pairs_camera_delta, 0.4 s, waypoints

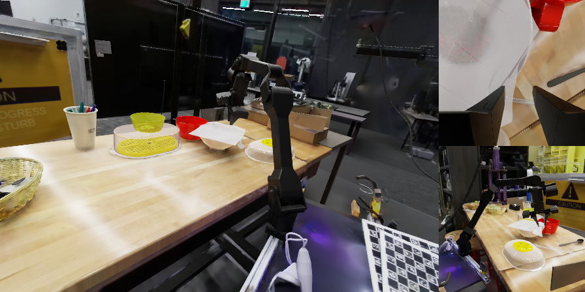R 49 -109 915, -23 82 53, -19 -57 80, 30. Camera 337, 13 -92 -37

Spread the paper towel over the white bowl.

position x=+2 y=-15 z=-7 rotation rx=+0.2 ry=+0.2 rz=+0.2 grip=-2
